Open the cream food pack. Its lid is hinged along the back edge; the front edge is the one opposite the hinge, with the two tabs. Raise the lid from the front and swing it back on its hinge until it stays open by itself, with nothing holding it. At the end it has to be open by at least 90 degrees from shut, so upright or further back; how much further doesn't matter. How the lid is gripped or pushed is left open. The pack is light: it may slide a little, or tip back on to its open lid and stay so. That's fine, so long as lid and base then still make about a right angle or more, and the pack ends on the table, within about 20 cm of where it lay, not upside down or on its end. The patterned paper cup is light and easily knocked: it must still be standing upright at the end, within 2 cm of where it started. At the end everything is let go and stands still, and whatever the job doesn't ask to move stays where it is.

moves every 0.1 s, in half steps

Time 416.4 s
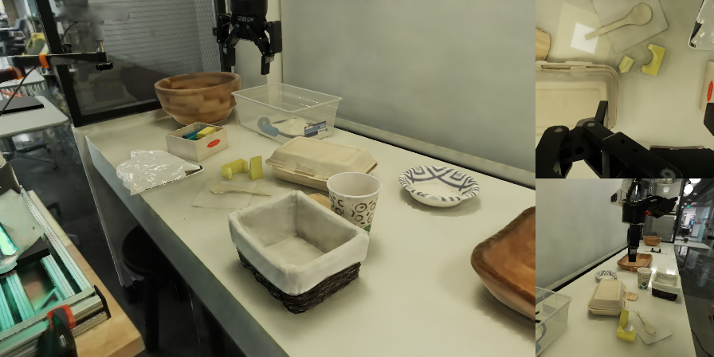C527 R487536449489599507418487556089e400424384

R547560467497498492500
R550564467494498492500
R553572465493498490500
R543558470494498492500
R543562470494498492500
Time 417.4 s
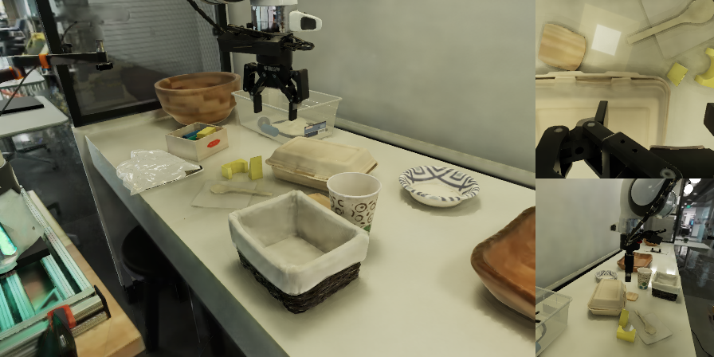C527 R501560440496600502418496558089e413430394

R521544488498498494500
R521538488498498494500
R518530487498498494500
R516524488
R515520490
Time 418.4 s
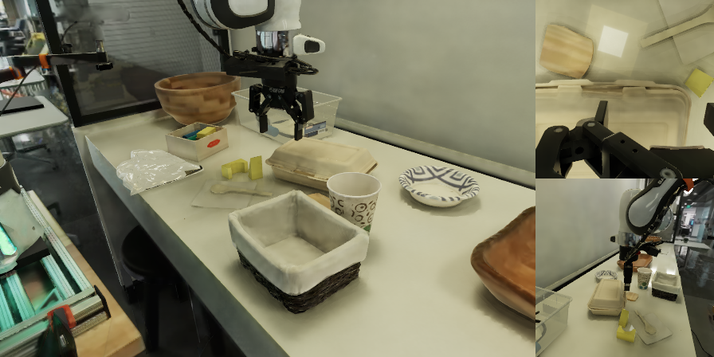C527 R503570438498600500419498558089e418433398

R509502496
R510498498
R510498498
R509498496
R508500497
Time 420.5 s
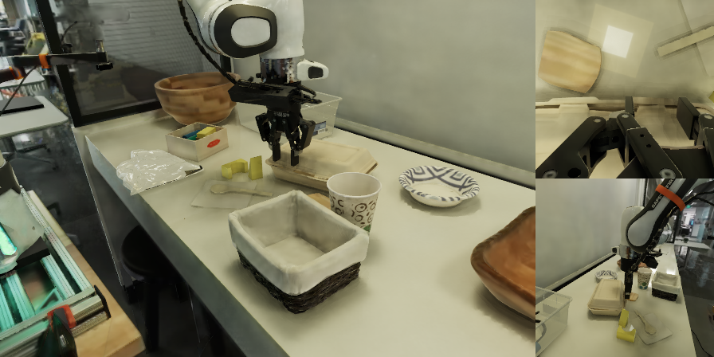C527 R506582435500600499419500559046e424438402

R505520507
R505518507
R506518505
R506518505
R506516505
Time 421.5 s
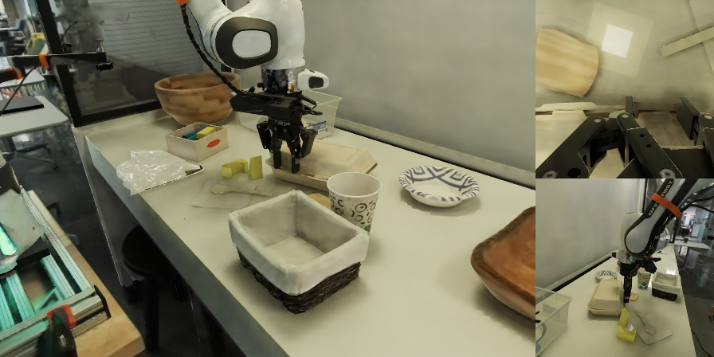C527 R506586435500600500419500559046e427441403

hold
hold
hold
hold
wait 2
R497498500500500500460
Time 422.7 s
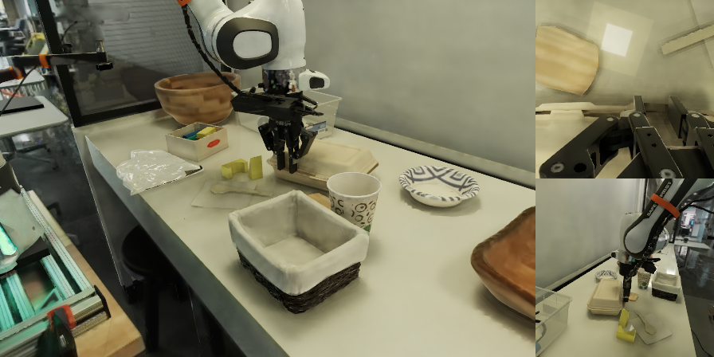C527 R506587436500600500419500559029e427441403

R499498498500500500471
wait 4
R504488502493502505490
R510476508487504509490
R519458513479506515490
R528446519471510521490
R537442521463512521490
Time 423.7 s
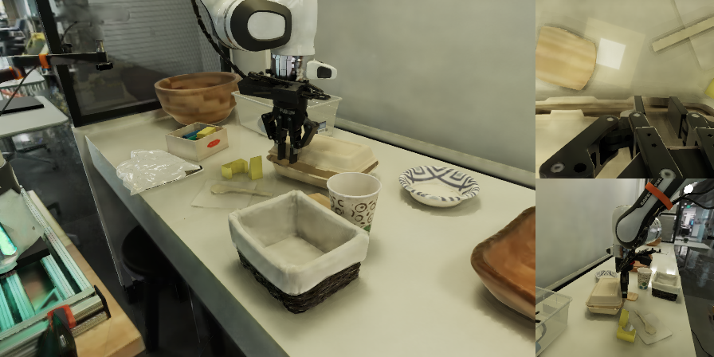C527 R507580438490599494420495560029e427442405

R545446519459512522490
R546460509461512518490
R542474500463510516490
R531492488471508508490
R521502481477506502490
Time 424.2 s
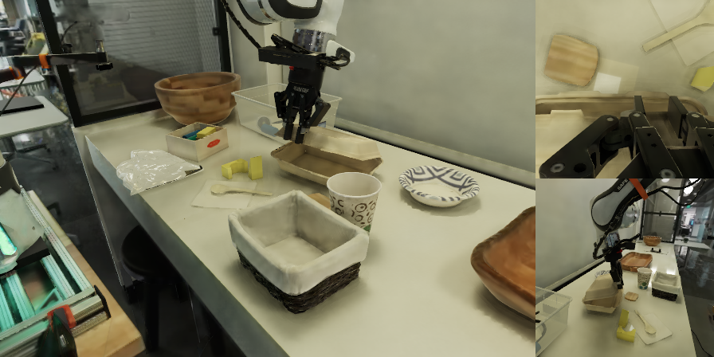C527 R510572441476595481423494564029e431447409

R510506476482506498490
R503504473485504496490
R504500478487504495490
R503500480487504495490
R502500482487504495490
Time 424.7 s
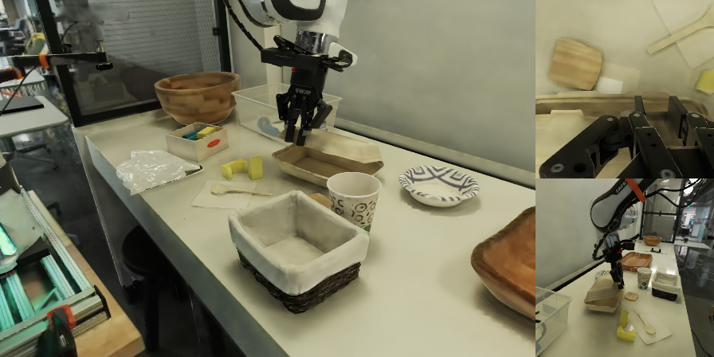C527 R511572439475595479424494565029e431449410

R501500484487504495490
R501500484487504495490
R501500484488504496490
R501500487490502497490
R500502493493502497490
R501502494
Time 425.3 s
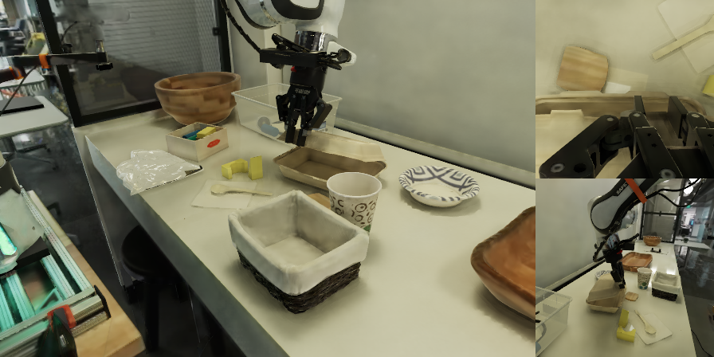C527 R511572438477594475425499566029e431449411

hold
hold
hold
hold
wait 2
R501500502500500500514
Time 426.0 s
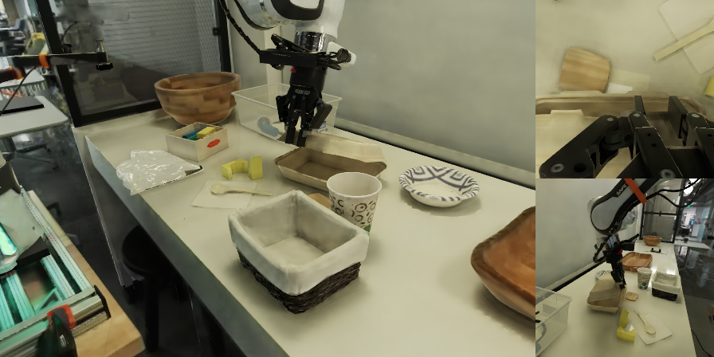C527 R511572437477594474425500566029e431449411

R501500502500500500511
R501500502500500500511
R501500502500500500505
hold
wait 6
R481504479512500489500
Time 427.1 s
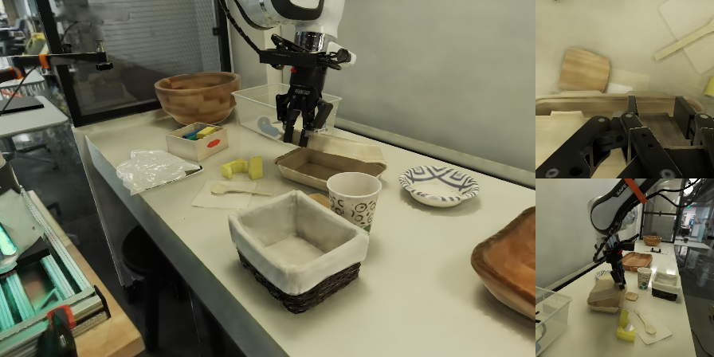C527 R511572437477594474425500566040e430448410

R460506460523500481500
R456504458523502481500
R443504447530500476500
R440506447536498472500
R462518449545498466500
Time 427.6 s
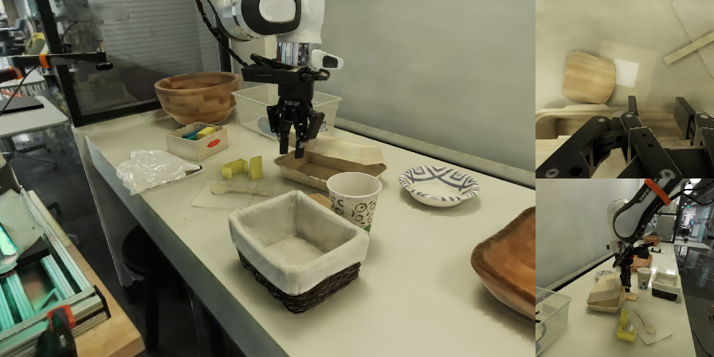C527 R508577431492599486426503567040e426441404

R480524448547498467500
R509526457549498465500
R533526467548498464500
R547522487542498463500
R556518502540498462500
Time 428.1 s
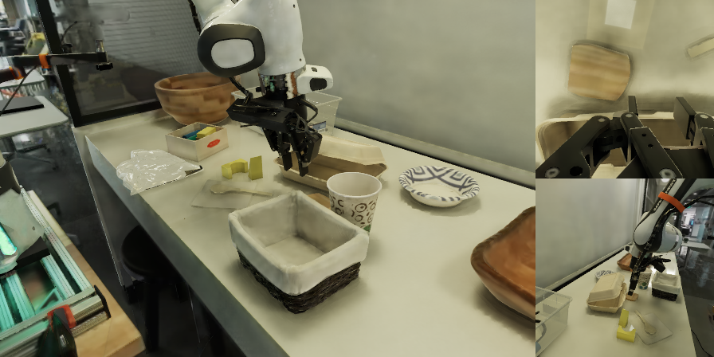C527 R512583427512598516426498567040e427438395

R555514520533498464500
R555512530530498466500
R550490526520500476500
R548470523511500485500
R548436523503502490500
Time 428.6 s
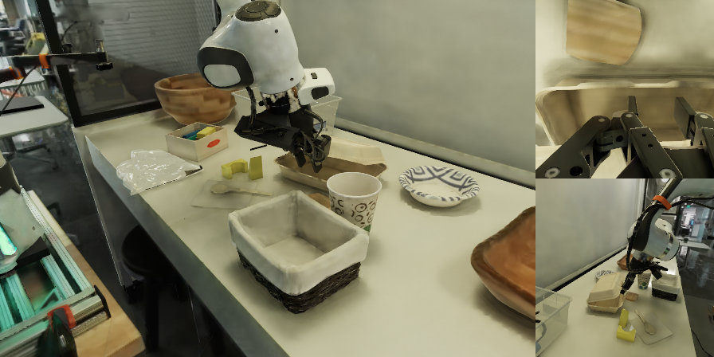C527 R520583433526591531425499566040e435441386

R545408532501500494500
R539394538
R536386538
R538392537
R541404537
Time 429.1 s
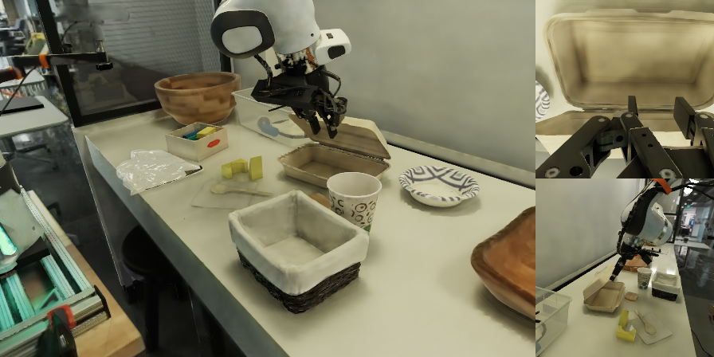C527 R529566442527591532424500565040e429438391

R547422543
R553438548
R545458537
R552478542
R561496548
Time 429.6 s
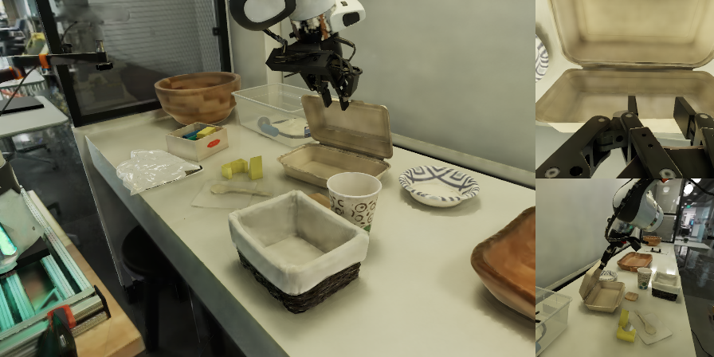C527 R537556452527591532424499566040e427438394

R556506541
R563518548
R570524554
R567526550
R568538552
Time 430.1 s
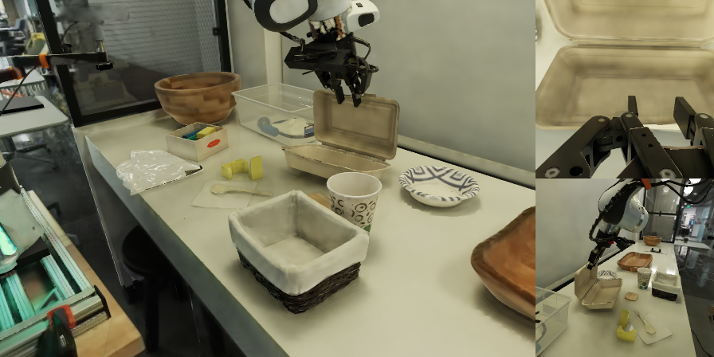C527 R545557461527591532425499566040e433444399

R568550552
R567558550
R565570547
R562578542
R560584541
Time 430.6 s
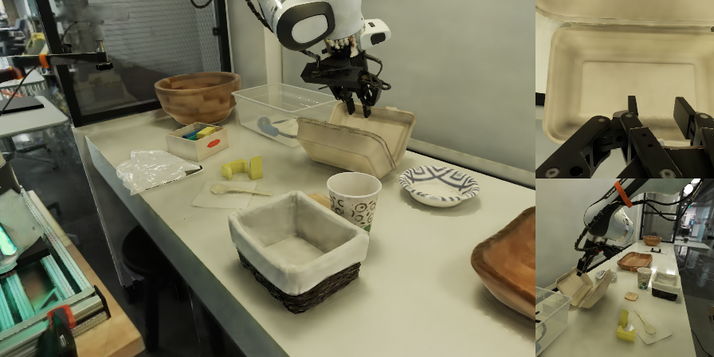C527 R553567471527591532425499566040e441456406

R548564527
R544568525
R543572523
R542580524
R543590526
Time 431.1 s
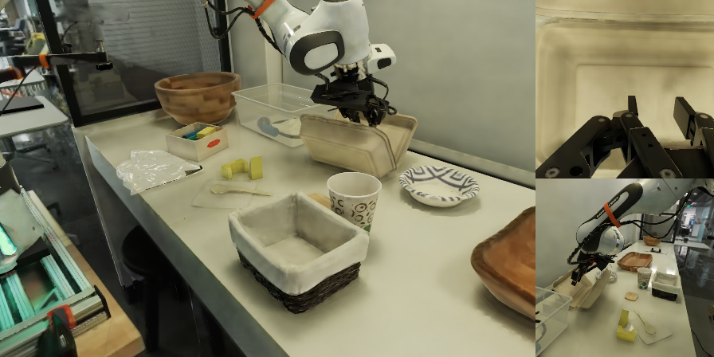C527 R559580476526591532425499566040e447470410

R543594526
R537572521
R532554514
R527538510
R522520504
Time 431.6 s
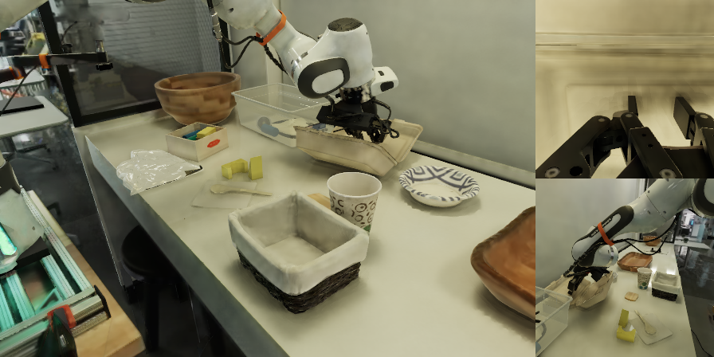C527 R563594481527591532425499566040e451484413

R517512500
R509482491
R501456484
R490414475
R477380465
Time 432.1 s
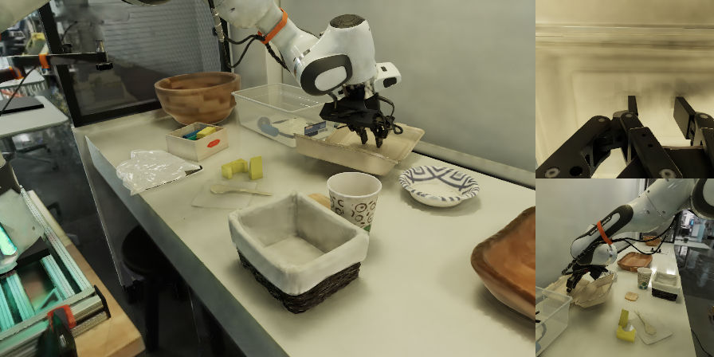C527 R565589481529590533425500566040e451483413

R459356448495502503540
R442344435492502506540
R441386441493502507540
R431392434488502511537
R426394430485502513527
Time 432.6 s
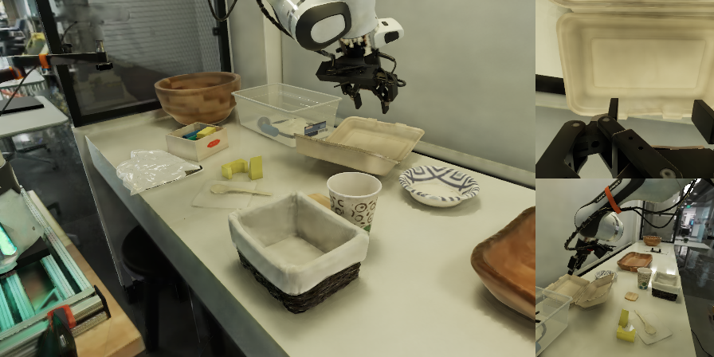C527 R562566476527591531425500566076e444464409

R421394419482502515518
R415388413483502517508
R428418429486502512500
R445452446491502509500
R460482464496502505500
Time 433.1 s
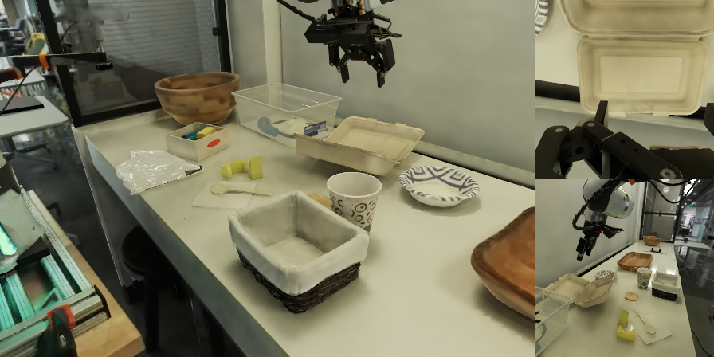C527 R554550467521595524425500566089e436451405

R471502476
R477506482
R484500484
R489494488
R494488492
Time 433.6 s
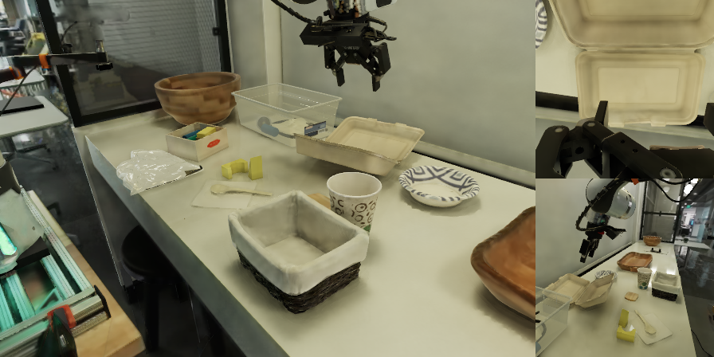C527 R550551464519595523425499566089e435449405

R498490497
R500494500
hold
R504504502
R504504502
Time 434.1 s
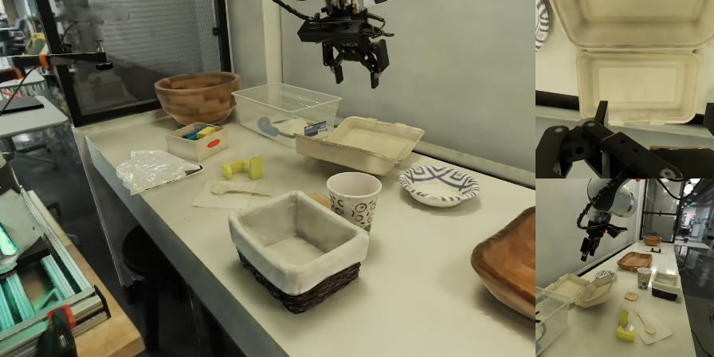C527 R549550464520595523425499566089e434447404

R504504502
R505502504
R504502502
R504502502
R504502502
R504502502
R504502502
R504502502
R504502502
R504502502
R504502502
R504502502
R504500502
R504500502
hold
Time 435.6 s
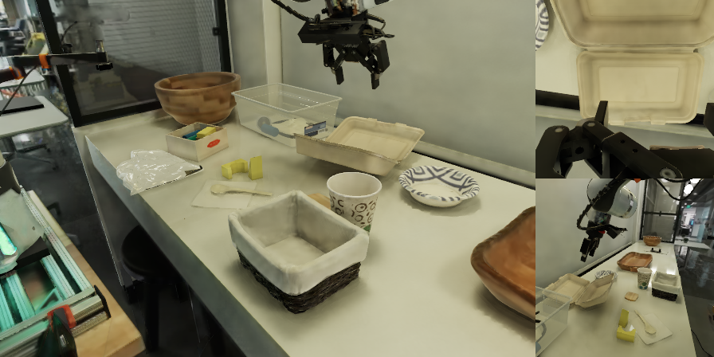C527 R550550464520595523425500566089e434448404

hold
hold
hold
hold
hold
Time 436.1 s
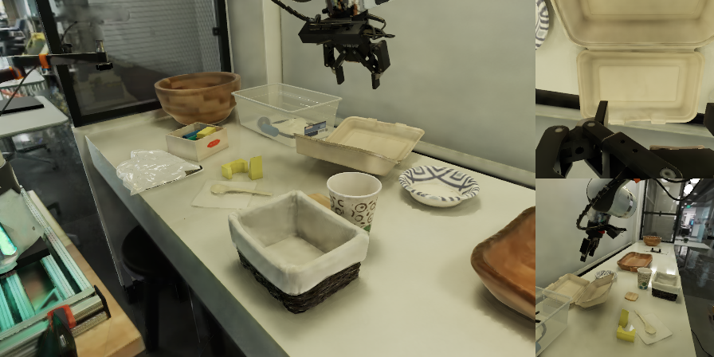C527 R550550464520595523425500566089e434448404

hold
hold
hold
hold
hold
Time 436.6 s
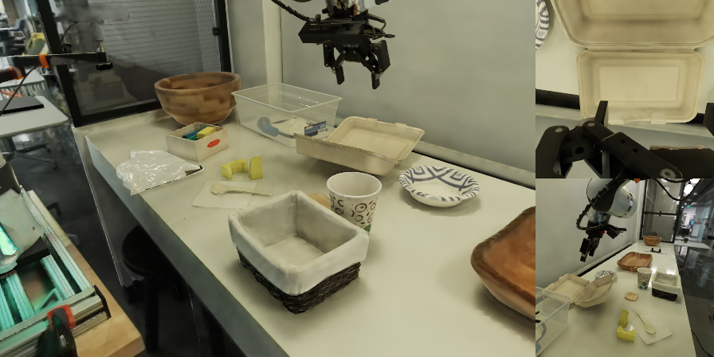C527 R550550464520595523425500566089e434448404

hold
hold
hold
hold
hold
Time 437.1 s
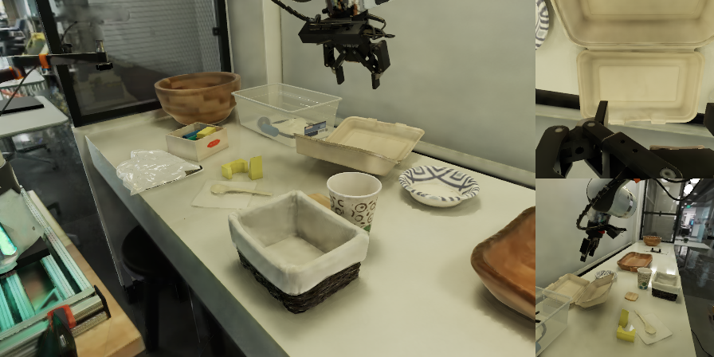C527 R550550464520595523425500566089e434448404

done
